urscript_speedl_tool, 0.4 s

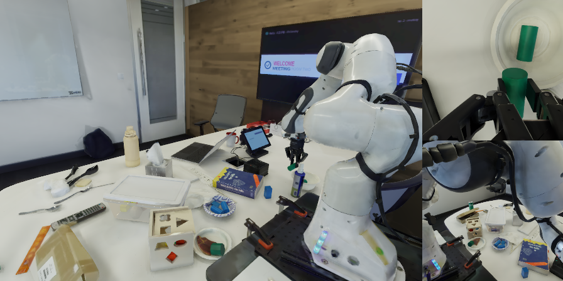R 492 532 1093, 6 100 0, 54 -3 -84, 28. Camera 659, 1 34 94, 100 -3 0

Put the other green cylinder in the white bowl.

speedl(in_tool([0.076, 0.087, 0.012, 0.03, -0.01, 0.15]), a=5)
rq_move(255)
